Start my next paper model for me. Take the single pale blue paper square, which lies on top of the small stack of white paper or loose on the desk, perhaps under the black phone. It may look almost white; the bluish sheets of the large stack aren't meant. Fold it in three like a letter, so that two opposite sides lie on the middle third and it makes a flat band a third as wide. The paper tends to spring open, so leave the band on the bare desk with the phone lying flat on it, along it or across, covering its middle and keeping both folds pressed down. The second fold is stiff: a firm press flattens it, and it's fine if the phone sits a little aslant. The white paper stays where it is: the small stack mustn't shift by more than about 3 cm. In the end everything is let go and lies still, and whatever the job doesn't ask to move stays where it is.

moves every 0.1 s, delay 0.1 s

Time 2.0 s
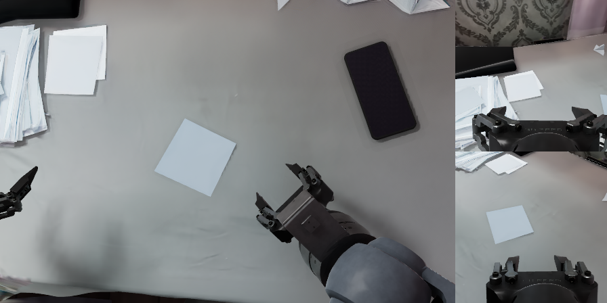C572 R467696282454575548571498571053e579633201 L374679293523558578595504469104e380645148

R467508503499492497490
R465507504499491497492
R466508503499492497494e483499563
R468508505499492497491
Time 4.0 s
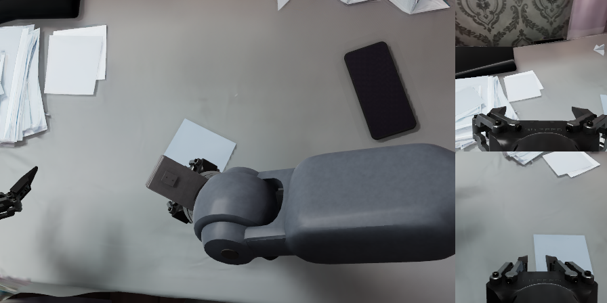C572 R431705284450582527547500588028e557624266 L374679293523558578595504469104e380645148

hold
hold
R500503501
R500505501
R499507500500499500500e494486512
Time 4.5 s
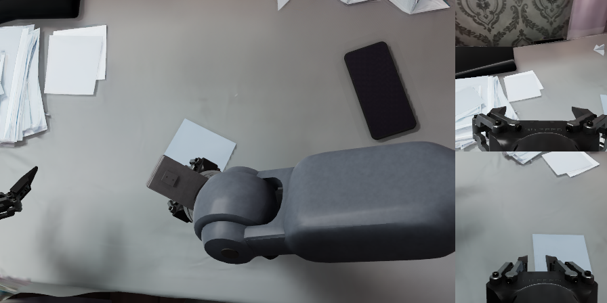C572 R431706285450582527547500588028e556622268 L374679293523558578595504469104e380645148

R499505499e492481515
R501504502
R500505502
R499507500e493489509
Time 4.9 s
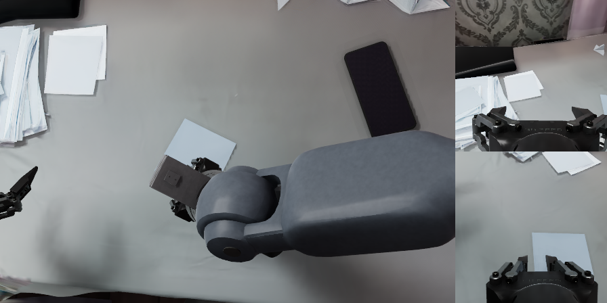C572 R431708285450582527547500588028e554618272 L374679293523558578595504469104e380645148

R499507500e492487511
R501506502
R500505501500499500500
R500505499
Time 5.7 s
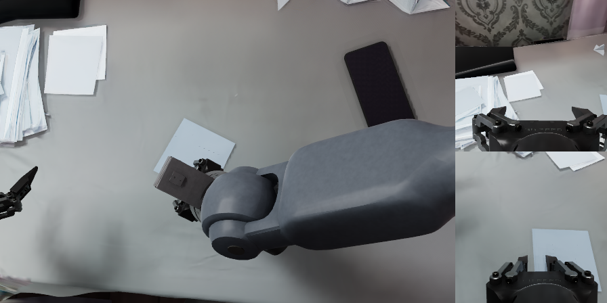C572 R430712285449581527546500589028e551614276 L374679293523558578595504469104e380645148

R500500500
hold
hold
R500499499500500500494
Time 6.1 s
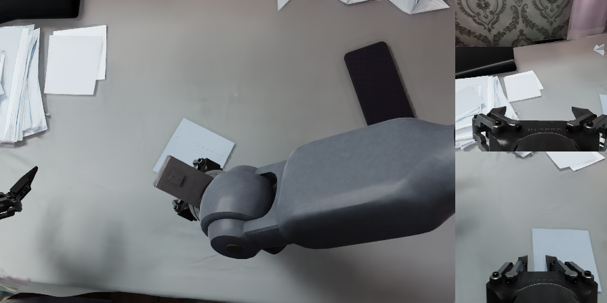C572 R430712285449582526546500589028e550614276 L374679293523558578595504469104e380645148

R500498499500500500494
R500498499500500500473
R500499499500500500476
R500499500500500501487
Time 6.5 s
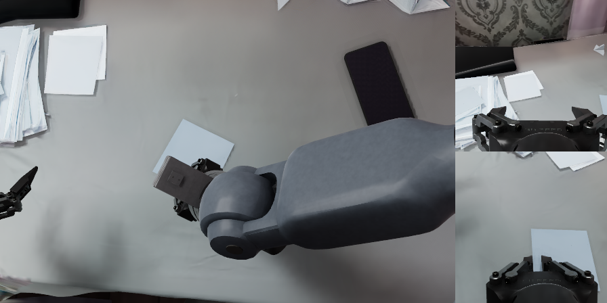C572 R430712285449582527546500589009e551614276 L374679293523558578595504469104e380645148

R500499500500500501492
R500500499500500500492
R499500499500500500492
hold
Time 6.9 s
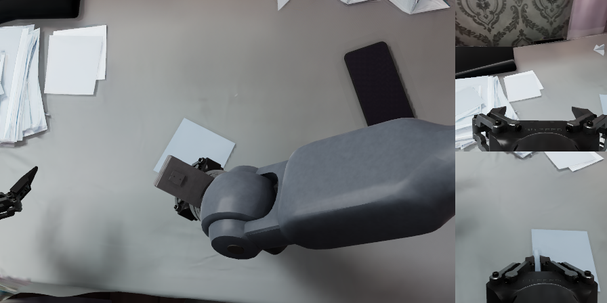C572 R430711286449582527546500589009e551614276 L374679293523558578595504469104e379645148

hold
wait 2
R510494503500496500492 L514505503499507501491
R520488507500493500492 L528510507499515501491
R518490510501497499492 L522507506500511501493e468492506
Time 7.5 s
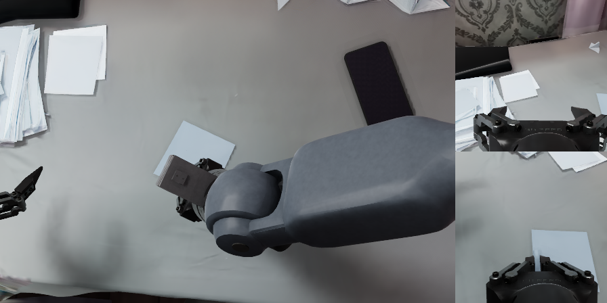C572 R432710285447582524542501591009e553611275 L378680293528559576592505462099e376645149

R521496510501493499492 L517508504499509501489e469491506
R529500510500487500492 L524510503498513501491
R533501518501489499492 L522509505499512501494
R532502517501489499492 L522508506499512501490
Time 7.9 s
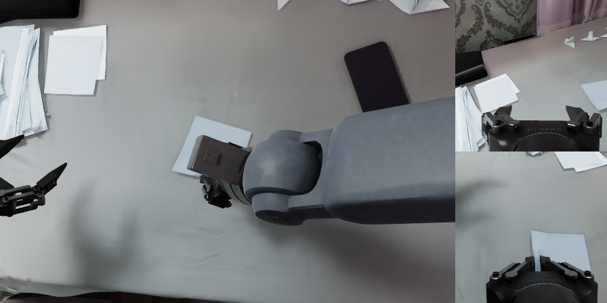C572 R443708289444582516528500596009e561600271 L388684295541560569584506446087e362643154

R533501516500487499492 L527509506499514501491
R531502518501490499492 L522508506500512501493
R522502516502496499492 L524510506499513501489e469497525
R519505510 L530511507499516501491e462497534
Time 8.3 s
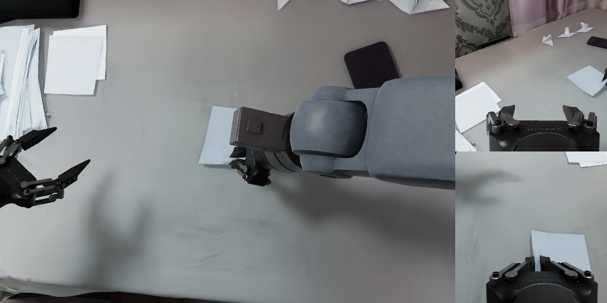C572 R454709293443582508513500599009e566593268 L399687297552562559572506430076e352644163

R512503506 L519507506500511501494
R512503507 L520508505499511501489
R513503507 L529511507498515502490
R511504507 L520507506499510501493
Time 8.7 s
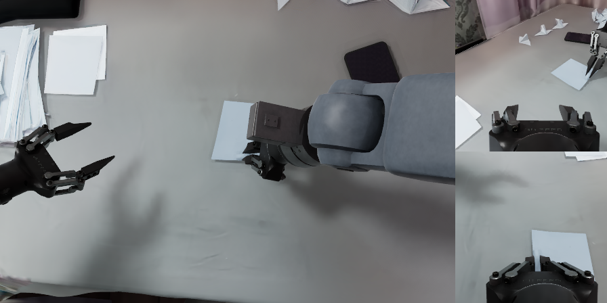C572 R458710294443582508513500599009e567592266 L410691299562563547556506417062e341643176

R505502504e504503496 L519508506500511501490
R501500502e503503497 L528511506499516501491e479500544
L519507507499511501494e484498534
L519508506499510501489
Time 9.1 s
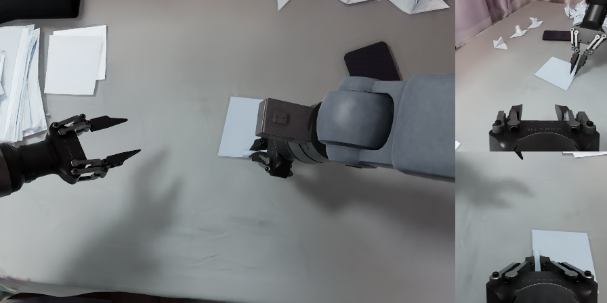C572 R459710295443582508513499599009e568593265 L418694301567565536542506409053e335645191

L528511506499515501491
L519507507500511501494
L518507508500510502489
L527511507499515502490
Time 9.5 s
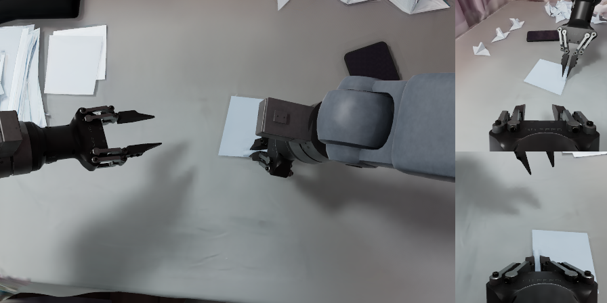C572 R459711295443582508513500599008e568593265 L428698302571566522525506403041e334647206

L520506507499511501493
L519507508499510501490
L527511507499515501491
L521507507500511500494
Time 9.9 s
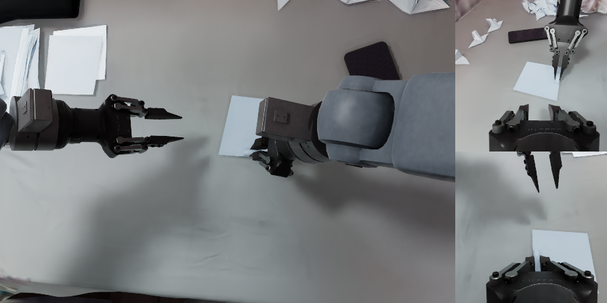C572 R460711295443582508513499599008e569593265 L439701303573568507505504400028e338651220

L519507509499510501489
L527511508499515502491
L521506508500510501494e510499536
L516507507499509501490e508495533
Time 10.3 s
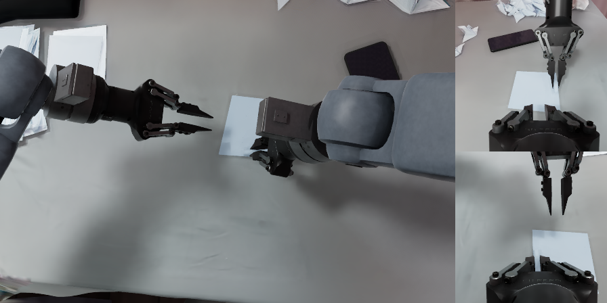C572 R460710295443582508513499599008e569593265 L448704306573568494489504401019e346654236

L517509506499511502491
L522507507499511501494
L511505505500506501500
L508504505500505501491e501490521
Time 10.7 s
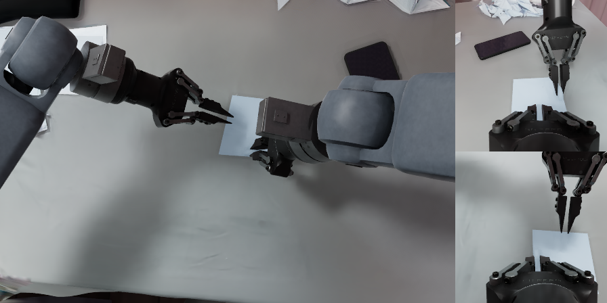C572 R460710295443582508513499599008e569593265 L455706307570569484475503403009e350653247

L509505503499506501491e501487523
L508505505500505501500
L507504504500504501500
L506503502500504501500
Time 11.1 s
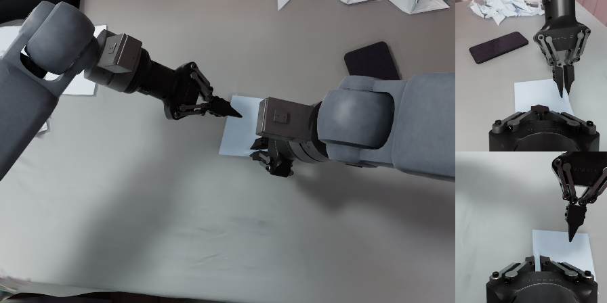C572 R460711295443582508513499599008e569593265 L458708308568570478468502405000e352650254

L506501503500503500500e500489515
L505502502499503500500e498487515
L502504503
L504503503500502501500
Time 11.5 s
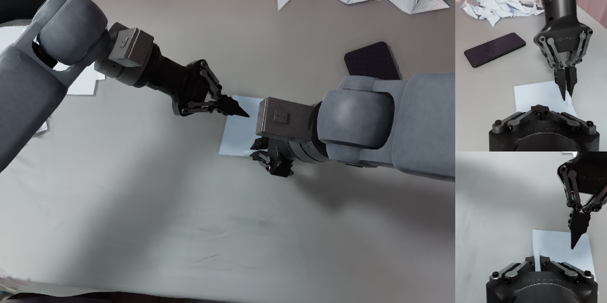C572 R460711295443582508513499599008e569593265 L460709309567570476465501407000e354648259

L504501500
L502500501e498492508
Le496492506
L498501502
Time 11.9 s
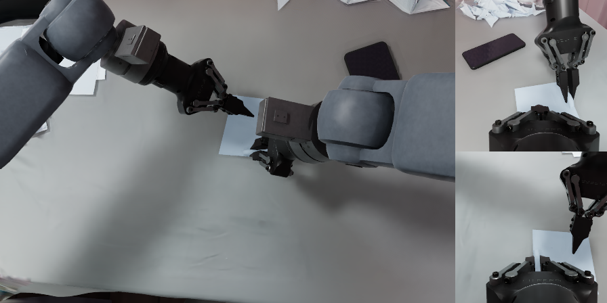C572 R460711295443582508513499599008e569593265 L462709309566570474463501407000e354647261

hold
hold
hold
hold
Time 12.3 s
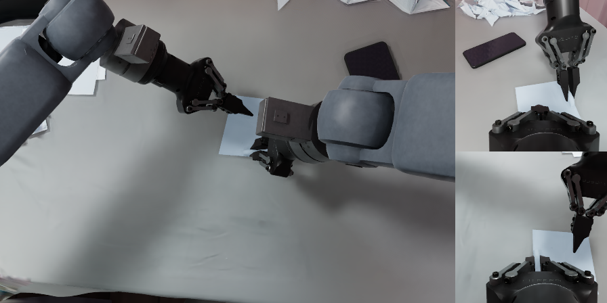C572 R460711295443582508513499599008e569593265 L461710309566571474463501407000e354646261

L500502499500501500500
L501504499500502500500
L502505498500503500500
L502503498e498492507
L501504498e497491507
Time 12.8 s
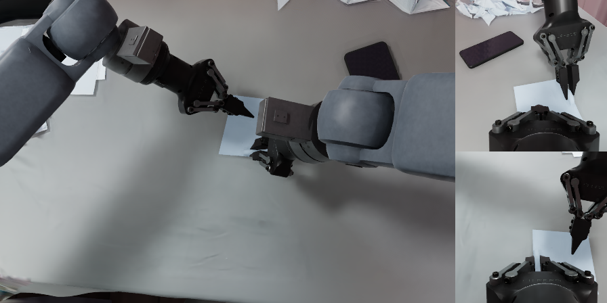C572 R460711295443582508513499599008e569593265 L462711308566570472460501408000e355645262

L499506500500501500500
L500506499500502500500
L501505499
L501505499
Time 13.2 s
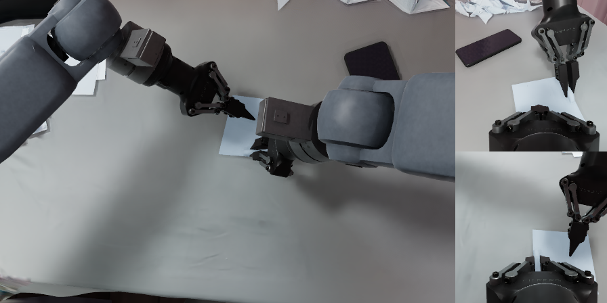C572 R460711295443582508513499599008e569593265 L462713308565570471459501409000e354644264

L501506500e498494505
L501507499e498493506
L500500500500500500500
L500500500
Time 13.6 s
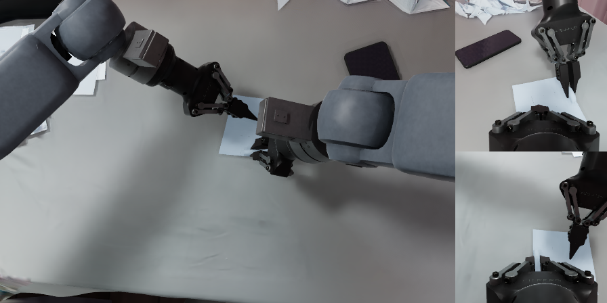C572 R460711295443582508513499599008e569593265 L463714308566570471458502409000e354642265

hold
hold
R500493500500499500509 L500502500500500500509
R500487501 L500502500
R500484505 L500502500
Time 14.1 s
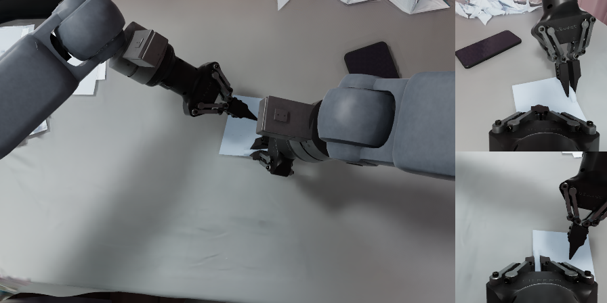C572 R460708296443582508513499599009e569591265 L463714308566569471458502409000e354642266

R501485507 L499502500
R501486512 L499502500e498494504
R502488515 Le498493505
R502492519e501500499
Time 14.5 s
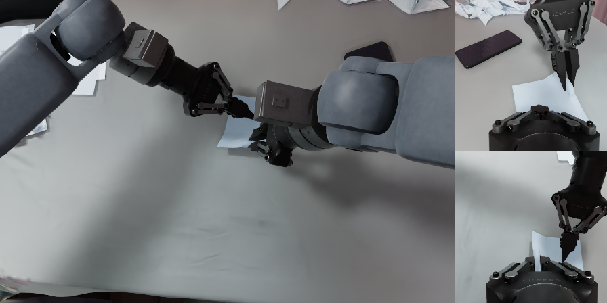C572 R460703299443582507512500599009e570589264 L463714308566569471458502409000e354641266

R503496521e500503500
R503501519
R503505518
R502508513
